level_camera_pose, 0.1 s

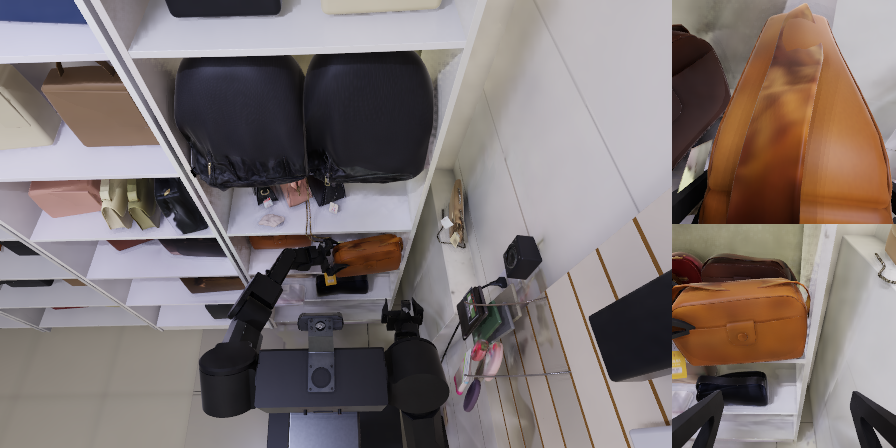R 183 1232 434, -2 34 94, 100 0 2, 84. L 0 1320 648, 92 31 23, 24 1 -97, 86. Camera 1446, -2 86 51, 100 2 0
R546808358498534594600500502084 L500830412592531523524501403086

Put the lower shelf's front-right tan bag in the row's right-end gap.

R546808358498534594600500502085 L502830412592531523524501403044
